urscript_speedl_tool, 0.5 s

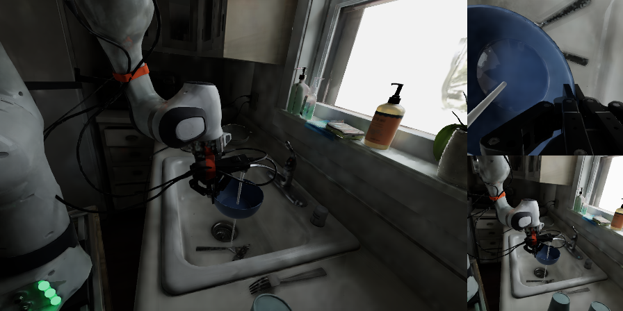R -20 386 495, 15 99 6, -92 16 -35, 5. Camera 441, 5 42 91, 99 -11 0

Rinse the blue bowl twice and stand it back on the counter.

speedl(in_tool([0.000, -0.001, 0.000, 0.00, 0.00, 0.00]), a=5)
rq_move(255)
